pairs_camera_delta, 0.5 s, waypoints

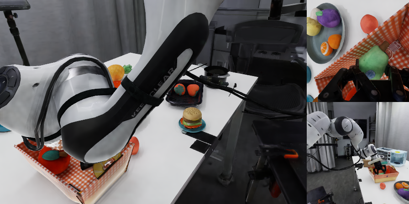R -160 135 585, 14 45 88, 36 80 -47, 56. Camera 458, -3 -87 -49

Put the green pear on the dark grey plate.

position x=-15 y=-101 z=-9 rotation rx=-11.7 ry=-6.1 rz=-2.4 grip=-40
